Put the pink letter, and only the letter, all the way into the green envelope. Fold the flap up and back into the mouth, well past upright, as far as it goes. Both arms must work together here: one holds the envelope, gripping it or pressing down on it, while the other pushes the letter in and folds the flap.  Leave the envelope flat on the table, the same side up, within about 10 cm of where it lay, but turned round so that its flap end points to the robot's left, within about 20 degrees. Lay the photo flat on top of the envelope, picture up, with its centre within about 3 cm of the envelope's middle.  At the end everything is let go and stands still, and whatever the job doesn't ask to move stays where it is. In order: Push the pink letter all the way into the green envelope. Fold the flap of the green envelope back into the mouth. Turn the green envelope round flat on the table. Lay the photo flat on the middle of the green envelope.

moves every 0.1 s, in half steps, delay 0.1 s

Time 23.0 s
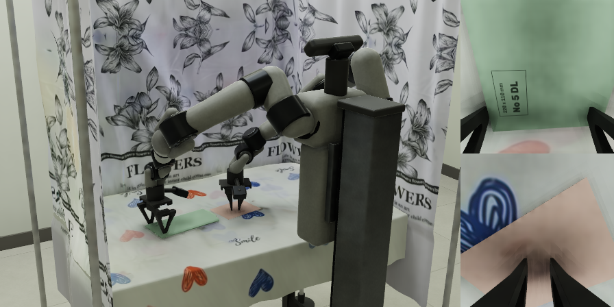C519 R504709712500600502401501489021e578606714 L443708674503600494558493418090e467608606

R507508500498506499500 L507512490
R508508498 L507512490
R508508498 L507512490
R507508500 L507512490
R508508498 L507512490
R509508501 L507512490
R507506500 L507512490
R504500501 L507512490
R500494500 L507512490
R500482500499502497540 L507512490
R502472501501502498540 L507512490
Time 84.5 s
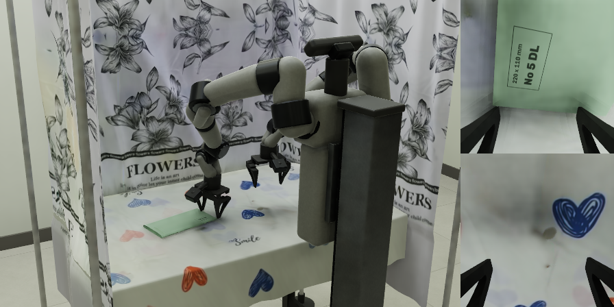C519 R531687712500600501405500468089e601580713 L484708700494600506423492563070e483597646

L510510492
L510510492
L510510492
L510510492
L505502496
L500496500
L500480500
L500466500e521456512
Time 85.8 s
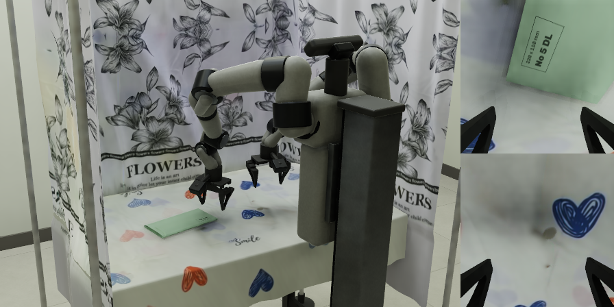C519 R531687712500600501405500468089e601580713 L486701699498600503414497552083e485589646

L470474492499470504500
L469474489501472506500
L467476485501472506500
L463478480499470504500
L459478479499470504500
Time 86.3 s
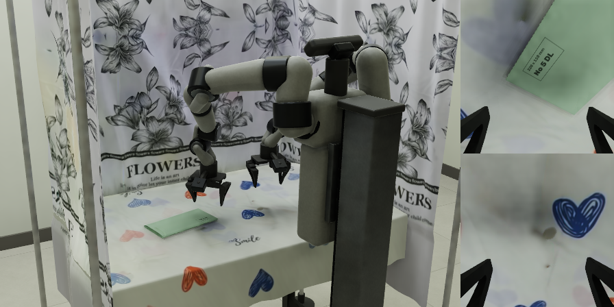C519 R531687712500600501405500468089e601580713 L481697696498600502404498528089e482586642

L457478478501472503500
L456478475501472503500
L450480471498470503500
L449480468498470503500
L445482468499472504500
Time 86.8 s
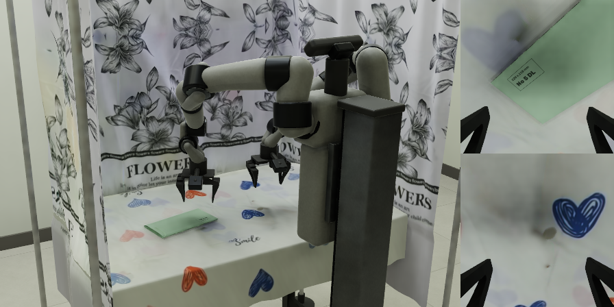C519 R531687712500600501405500468089e601580713 L474693690500600502400500503089e479584635

L440480464498470506500
L436482462498470503500
L433482460498470503500
L431484456498470503500
L431484451498470503500
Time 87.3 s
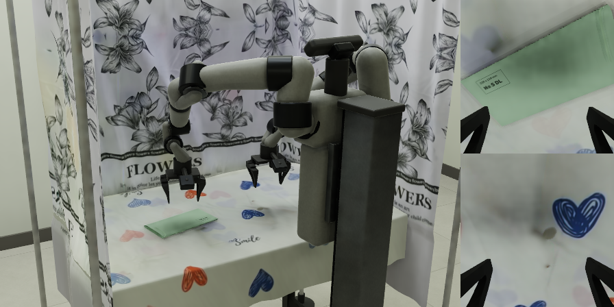C519 R531687712500600501405500468089e601580713 L461689682500600502403500477089e477582628

L427486451498472503500
L426486448498472503500
L451490465498480503500
L457496464497482501500
L450496459497480501500
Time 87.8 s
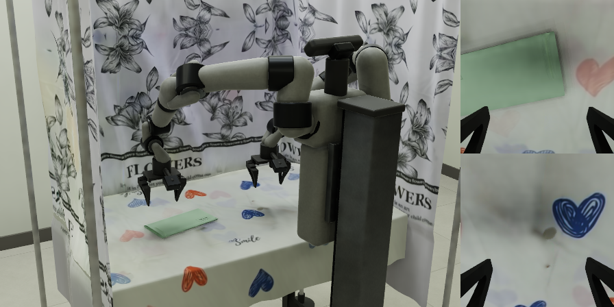C519 R531687712500600501405500468089e601580713 L447686673498600502410499457089e475581621

L451496458497480501500
L451496455498480499500
L449496458499480497500
L450496456497482498500
L448498453496480499500
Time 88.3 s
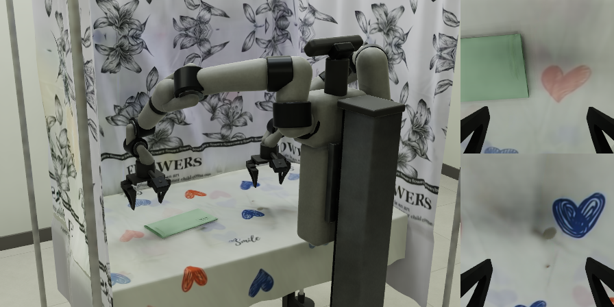C519 R531687712500600501405500468089e601580713 L435685664499600502419500442089e474582619

L446498454497482501500e489518488
L446498454497482501500e489520488
L466502460496488499500
L476504464496490499500
L475500473497492498500
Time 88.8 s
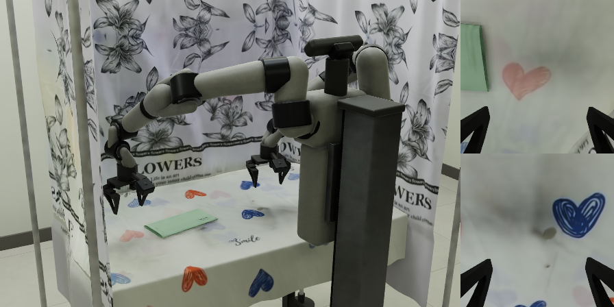C519 R531687712500600501405500468089e601580713 L424685655499600501428500431089e472585617

L469498474497492501500
L478502478497494501500
L489504488497496498500
L486500486
L489500488497498501500e494510491
